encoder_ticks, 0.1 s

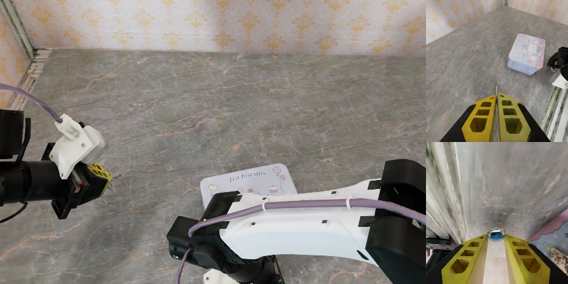R joints 69 107 65 -67 14 -36, 125 -93 29, 10 -38 -92, 95 31 -2, 23. L joints -1 49 38 -38 34 32, 231 193 170, 50 -60 -62, -77 -64 0, 1. Camera -98 -19 697, 62 6 -78, 7 -100 -2
2832,3266,2791,1284,2207,1633,23,2035,2609,2482,1621,2439,2417,1

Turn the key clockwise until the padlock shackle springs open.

2831,3264,2790,1289,2205,1635,0,2035,2609,2482,1621,2439,2417,0
